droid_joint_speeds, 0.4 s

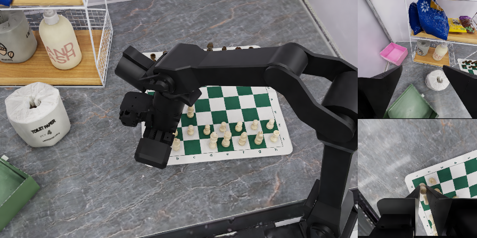R joints 44 106 72 -47 -3 -19, 256 -40 50, 7 16 -98, 90 -44 -1, 9. L joints 0 70 74 -44 0 0, 354 306 293, 77 0 -64, 0 -100 0, 86. Camera -125 3 712, 53 -12 -84, -21 -98 1

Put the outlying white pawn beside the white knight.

[0.01, 0.05, -0.09, 0.14, 0.00, 0.01, 1.00, 0.00, 0.00, 0.00, 0.00, 0.00, 0.00, 0.00]
